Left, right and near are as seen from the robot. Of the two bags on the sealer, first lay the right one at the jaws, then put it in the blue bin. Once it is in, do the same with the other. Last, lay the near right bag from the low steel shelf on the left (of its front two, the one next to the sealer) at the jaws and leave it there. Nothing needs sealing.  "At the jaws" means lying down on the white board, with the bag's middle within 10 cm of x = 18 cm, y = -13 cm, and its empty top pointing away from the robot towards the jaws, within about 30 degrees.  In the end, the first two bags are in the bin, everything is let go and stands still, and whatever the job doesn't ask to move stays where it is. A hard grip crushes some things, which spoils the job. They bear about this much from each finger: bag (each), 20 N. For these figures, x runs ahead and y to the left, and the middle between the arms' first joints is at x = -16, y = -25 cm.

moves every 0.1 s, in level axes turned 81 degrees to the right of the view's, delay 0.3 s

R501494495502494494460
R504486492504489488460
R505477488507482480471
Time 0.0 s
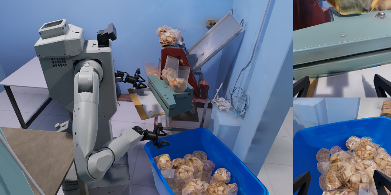C566 R576654322499538593600499501089e659599210 L453621303501538592600502498089e458630149

R509472488509479475492
R506468489511477473500e523449500
R504468491512477472500e519450501
R500469493513478472500
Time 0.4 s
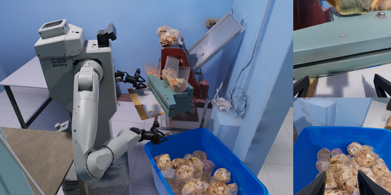C566 R575649318488532594596481518045e664591210 L453621303501538592600502498089e458630149

R498473494512478471500
R495469502514478471500
R493466507516479472500
R488467511517480472500
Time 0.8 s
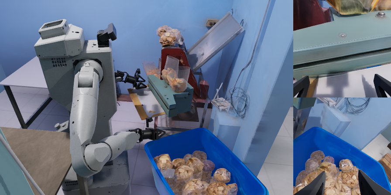C566 R574638313468525591572444541046e671574211 L453621303501538592600502498089e458630149

R484468513517480472500
R479468517519482473500
R476467519520482473500
R471468523520484473500
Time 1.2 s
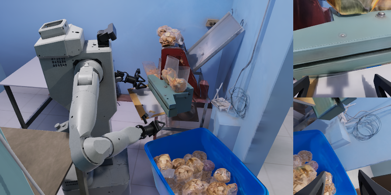C566 R568627314450523583529414542046e673564213 L453621303501538592600502498089e458630149

R465466525521484474500
R458465525521486476500
R470474517514492486500
R469473516514493487500
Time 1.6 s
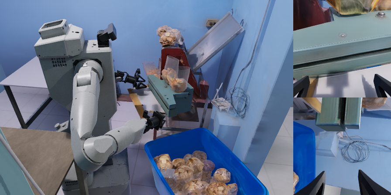C566 R559618321439526575482404519046e672567217 L453621303501538592600502498089e458630149

R478483511511495488500
R473479513513497487500
R472480510512498488500
R463476509513497487500
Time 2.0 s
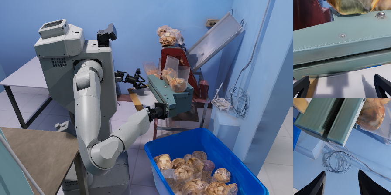C566 R546610327436528572457410497046e668580224 L453621303501538592600502498089e458630149

R468476509513497488500
R465476507513500488500
R468478503511502488500
R463477500511502488500
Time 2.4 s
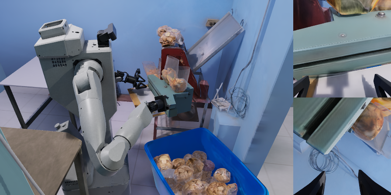C566 R536605331439529574441421482046e661591233 L453621303501538592600502498089e458630149

R463475501512502489500
R465477500511504490500
R467478497510505491500
R466479496509505491500
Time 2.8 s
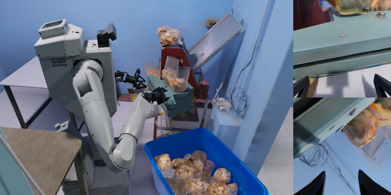C566 R523599331447529580426437474046e650602245 L453621303501538592600502498089e458630149

R466479496509505490500
R467480496508506490500
R469481496507507492500
R479485498505505495500
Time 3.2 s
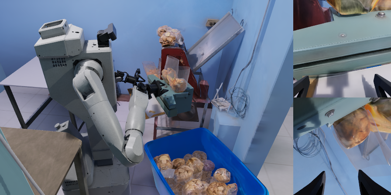C566 R511594330458526587416453474046e635611257 L453621303501538592600502498089e458630149

R466481494508509490500
R458480492509516484500
R446477490511521481500e387520536
R440473492510520483500e381521528
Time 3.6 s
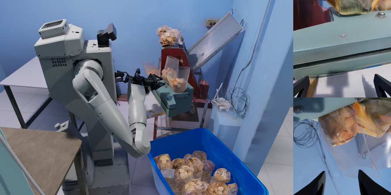C566 R501589327468524592409464478046e617618268 L453621303501538592600502498089e458630149

R444474498510521483500e383519519
R455478499508518486500e405514514
R464481498507513489500e426509509
R474484497505509493500e447505506
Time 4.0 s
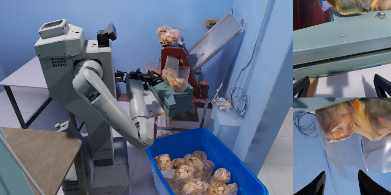C566 R492587327483522596403478488046e599621274 L453621303501538592600502498089e458630149

R484489498503505497500e469501504
R494494500
R503497503
R505499504
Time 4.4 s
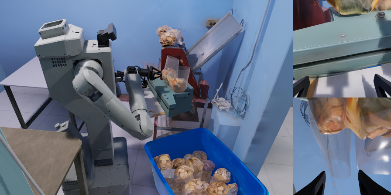C566 R482583326497517598401488499046e580625277 L453621303501538592600502498089e458630149

R504499503
R504498503
R503499503
R502499502
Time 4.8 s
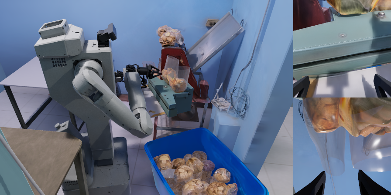C566 R480582325497517599401488499046e577625277 L453621303501538592600502498089e458630149

hold
hold
hold
R503504510500506498490
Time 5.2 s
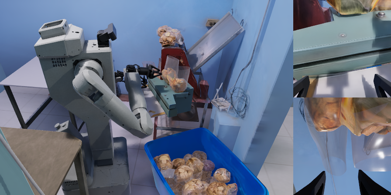C566 R481581326498516599401488500046e577625277 L453621303501538592600502498089e458630149

R505508519500513497490
R505513529499515496494e467521475
R499518527497513497500e468516480
R500516529497509498500
R504508531499506499500
R505503526
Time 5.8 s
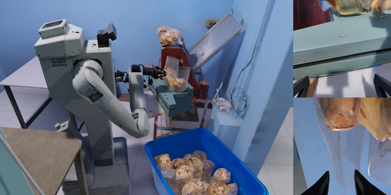C566 R486584336517515598402493518035e571629273 L453621303501538592600502498089e458630149

R503503520
R501502510
R500502503
R498501500
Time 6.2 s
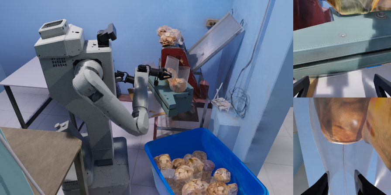C566 R487587346524516596403495525035e567629272 L453621303501538592600502498089e458630149

R498501500
R498501499
hold
hold
R499501500499500500472
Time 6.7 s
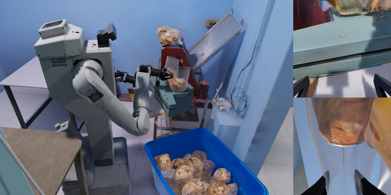C566 R487587348524516596403495525035e568628273 L453621303501538592600502498089e458630149

R499500500500500500472
R499500499500500500485
R502500500
hold
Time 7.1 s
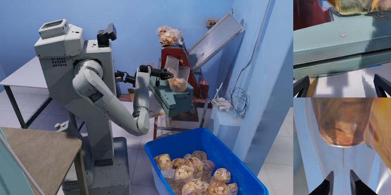C566 R487587348523516596403495524015e568628273 L453621303501538592600502498089e458630149

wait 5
R502491500
R503482500
R506467499501499500500
R510453499504499501500
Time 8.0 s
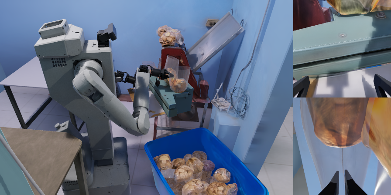C566 R486588348523516596403495524008e568628273 L453621303501538592600502498089e458630149

R524445506511490504500
R536446513517481506500
R545462515518470510500e612479502
R557473517519465514500e640472487
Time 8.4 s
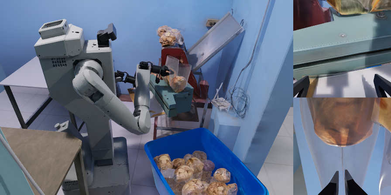C566 R489577348521517596403494522008e569626276 L453621303501538592600502498089e458630149

R554480503514455519500e653468468
R550481493511453521500e648467458
R549480486509454521500e641466452
R547484471504452521500e638462444
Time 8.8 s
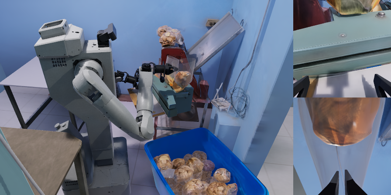C566 R497569353501506600401485502008e587622278 L453621303501538592600502498089e458630149

R541486463501455519500e625462444
R538488451496453519500e622458439
R533487448495457518500e609457441
R530492435488455517500e606451439
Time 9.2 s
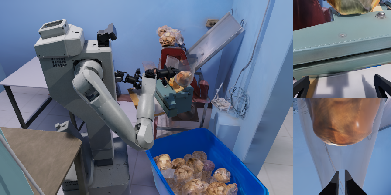C566 R504569354476503597406473478008e609619273 L453621303501538592600502498089e458630149

R524494436487460514500e591454445
R521498426482459512500e587449445
R517498432483465510500e572453452
R512506421476462507500e568448454
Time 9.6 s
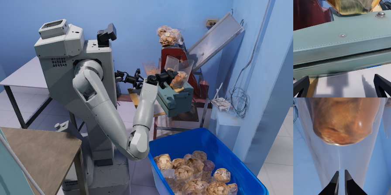C566 R510570347450505587419462455008e629613263 L453621303501538592600502498089e458630149

R508514412469459505500e562445457
R503524408463459501500e550450465
R501530408460459499500e537459475
R496538421458464498500e518477490
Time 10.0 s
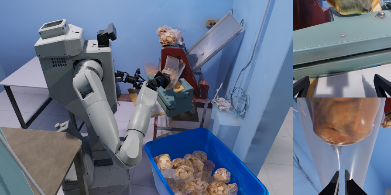C566 R513572332426514566439447441008e646603253 L453621303501538592600502498089e458630149

R492541441460471497500e501495504
R484547471463479498500
R479547493466485500500
R477547507469490500500
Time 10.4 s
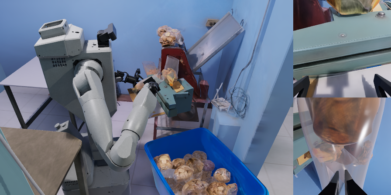C566 R513586303408537513461421453008e656592246 L453621303501538592600502498089e458630149

R478546510471491500500e472514532
R483538514480494501500e478507527
R488530517486497501500
R492519514492499502500
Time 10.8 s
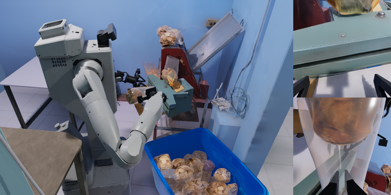C566 R507609298411539475463408488008e648599254 L453621303501538592600502498089e458630149

R493513506496499503500
R494504500498499503500
R496498499498500503500e500496504
R497496499e502495504
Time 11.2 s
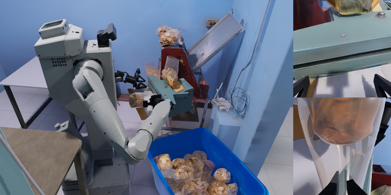C566 R504623303413536465461408502008e641602260 L453621303501538592600502498089e458630149

R498496500
R498494502
R498495501
R499496500
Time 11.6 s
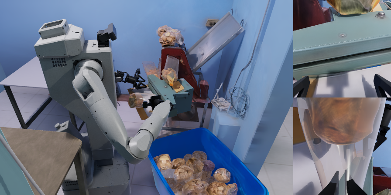C566 R503625302413534463463407503008e640603261 L453621303501538592600502498089e458630149

R499497500
R499498500
hold
hold
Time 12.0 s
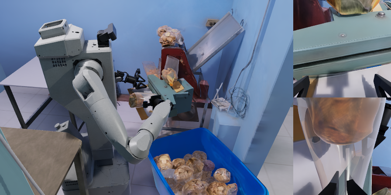C566 R503624303413533463463407503008e640603262 L453621303501538592600502498089e458630149

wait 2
R500501500500500500537
R500503500500500500537
R501504499501500499525
R500503499500500499506e502496502
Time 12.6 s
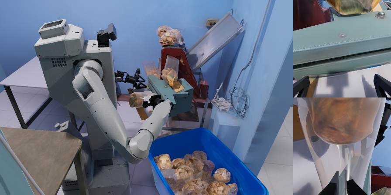C566 R503623303413532464464407503014e640603262 L453621303501538592600502498089e458630149

R501503500e502495502
R501502501
R501500502
hold
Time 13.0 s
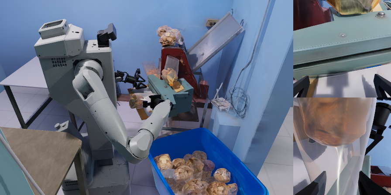C566 R502624302413532463464407504044e640602262 L453621303501538592600502498089e458630149

R501503499
R501502499
hold
R501501500501500500463
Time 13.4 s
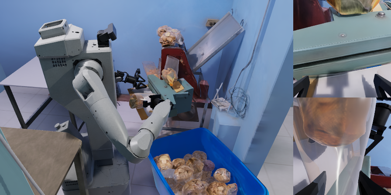C566 R502623303413532463464407503044e640602262 L453621303501538592600502498089e458630149

R500501500500500500463
R500500500500500500477
hold
hold
hold
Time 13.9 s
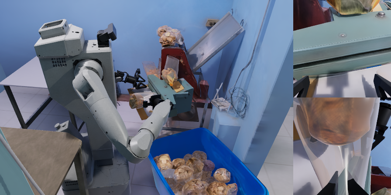C566 R502624303413533464464407502009e640602262 L453621303501538592600502498089e458630149

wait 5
R506489498499501498500
R513479495498503495500
R533468494495507487500
R550462498493511481500
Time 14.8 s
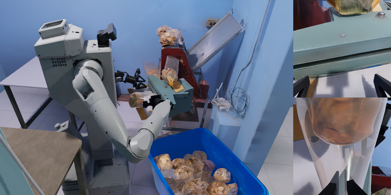C566 R503624302413533464463407503008e641600262 L453621303501538592600502498089e458630149

R568465502491516475500e550429478
R579467505490520471500e549428467
R585473508489523469500e545434459
R568480506492518477500e533451465
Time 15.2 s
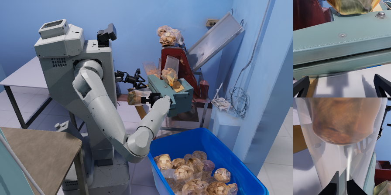C566 R513615300416544468449415515008e651588260 L453621303501538592600502498089e458630149

R574482509491521476500e530455460
R579489517493524476500e525461459
R581496525495525476500e520469462
R573507535499521481500
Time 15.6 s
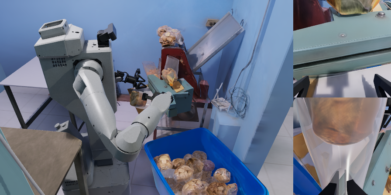C566 R536608303426565479433435536008e663570250 L453621303501538592600502498089e458630149

R564516541501517486500
R551529548504511491500
R541536549506507494500
R531543553508503497500
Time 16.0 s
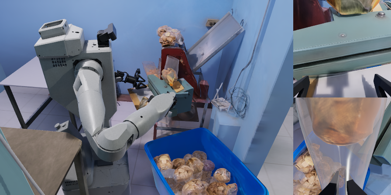C566 R565608314444583496432457560008e670559238 L453621303501538592600502498089e458630149

R521546553509499499500
R514548553511496500500
R510550553512495500500
R506552552513494500500
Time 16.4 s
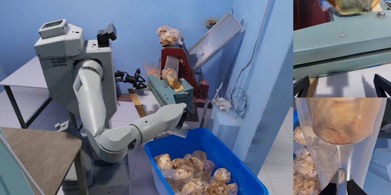C566 R582622335451587511435456561008e669562240 L453621303501538592600502498089e458630149

R503554552514493499500
R499556550515492498500
R497557550516491498500
R495560546517490497500
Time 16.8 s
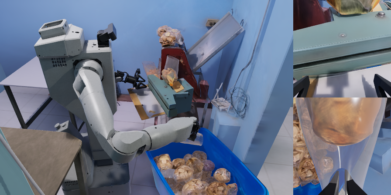C566 R588640358450583525431445547008e663572249 L453621303501538592600502498089e458630149

R494563543517490496500
R492564521511490498500
R493565503505491499500
R493556492500494500500
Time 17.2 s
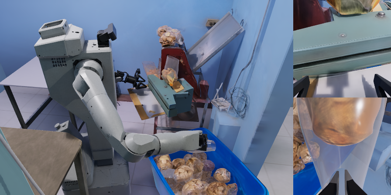C566 R589662378449577539424438521008e653584260 L453621303501538592600502498089e458630149

R498548491498497499500
R496533495
R497523500
R498511503
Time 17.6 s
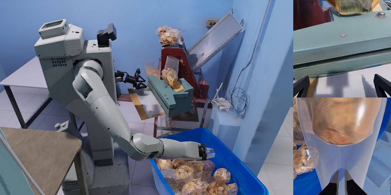C566 R587686379445575538422438509008e644594265 L453621303501538592600502498089e458630149

R496504502
R495500501
R497500501
R497500501
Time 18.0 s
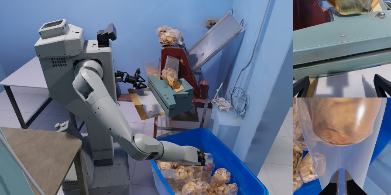C566 R589694378446575537421439509008e641598266 L453621303501538592600502498089e458630149

R497500501
R497500501
hold
hold
hold
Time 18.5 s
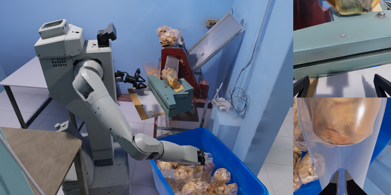C566 R588694378445575537422439509008e640598266 L453621303501538592600502498089e458630149

hold
R501499500500501500539
R501499500500500500539
R501500500499500500527
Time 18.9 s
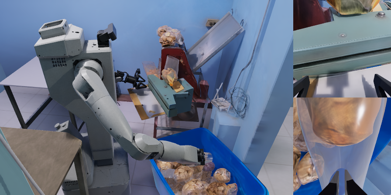C566 R587694378445575537422438509008e640598267 L453621303501538592600502498089e458630149

R501502498499500499507
hold
hold
hold
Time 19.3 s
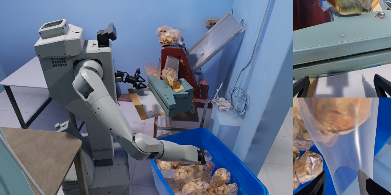C566 R587693379445575538422438509046e640598267 L453621303501538592600502498089e458630149

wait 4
R508488495
R516476490
R529471481496497500500
R548471478494494498500
R516464487500486494500
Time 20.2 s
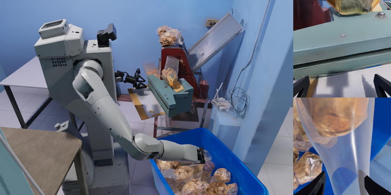C566 R585691377444575537422438508046e642596266 L453621303501538592600502498089e458630149

R474457496507479491500
R444444501511478494500
R432435502513479497500
R446435501514481497500e506472511
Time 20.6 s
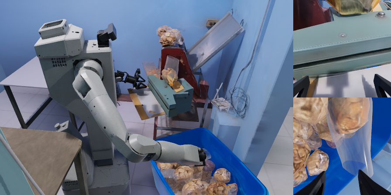C566 R597681369447580527417444501046e651587261 L453621303501538592600502498089e458630149

R455438500514482497500e505471511
R458435500515482497500
R454429501516481499500
R451430501516481502500
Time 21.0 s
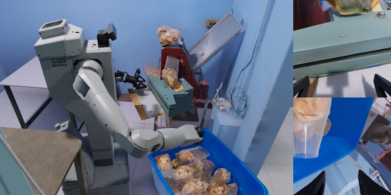C566 R572659368443579523419450468046e652580266 L453621303501538592600502498089e458630149

R452438499516482503500
R451441497516482505500
R448443494516480507500e493482516
R444444494518479511500e490485518
